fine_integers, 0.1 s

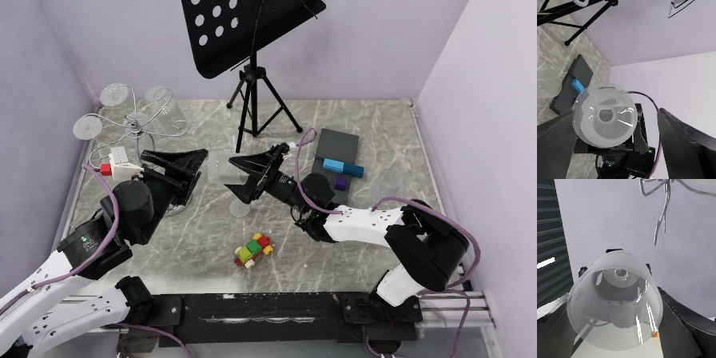R 234 65 328, 46 84 30, -4 35 -93, 67. L 219 136 367, 95 -28 -13, 3 -32 95, 77. Camera -180 5 966, 52 -3 -85, -2 -100 2
23398,6475,32784,-11960,4420,-2531,6708,21882,13603,36687,16297,8699,11606,7732

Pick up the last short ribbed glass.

23650,6260,33071,-11902,4392,-2503,4873,22386,15105,36688,16271,9290,12314,7804
